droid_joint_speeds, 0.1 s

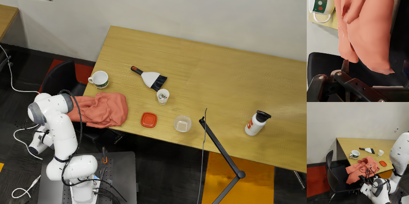R joints 6 40 31 -143 -119 105 62, 437 165 58, 76 -38 -52, -57 0 -82, 87. Camera -403 -391 1928, 45 -3 -89, -7 -100 0

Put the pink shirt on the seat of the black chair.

[0.03, 0.08, -0.05, 0.05, -0.07, -0.03, 0.00, 0.01]
